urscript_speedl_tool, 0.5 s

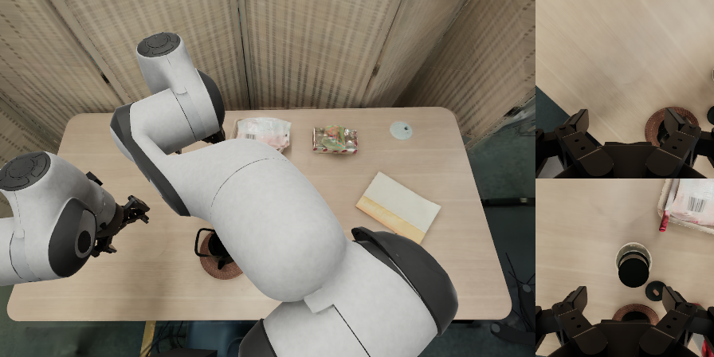R -194 667 394, -4 100 0, 99 4 12, 85. L -341 689 181, 0 100 -1, 67 1 74, 85. Camera 901, -2 91 42, 100 3 0

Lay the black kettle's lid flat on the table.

speedl(in_tool([0.002, -0.001, -0.003, 0.00, -0.01, 0.00]), a=5) # right
rq_move(1) # right
speedl(in_tool([0.000, 0.000, 0.000, 0.00, 0.00, 0.00]), a=5) # left
rq_move(1) # left
